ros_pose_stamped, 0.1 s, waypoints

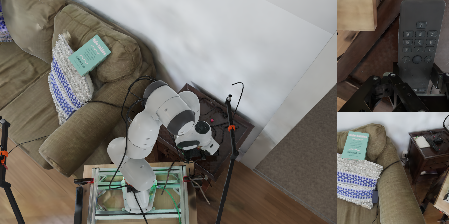R 173 -351 56, -1 -11 -99, 100 2 -1, 47. Camera -345 -155 1596, 45 0 -89, -2 -100 -1
pose: {position: {x: 0.1728, y: -0.3508, z: 0.0561}, orientation: {x: 0.700, y: 0.712, z: -0.043, w: 0.034}}
gripper: {position: 0.0473}

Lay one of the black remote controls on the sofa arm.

pose: {position: {x: 0.2214, y: -0.2708, z: 0.0987}, orientation: {x: 0.679, y: 0.733, z: -0.029, w: 0.032}}
gripper: {position: 0.0079}
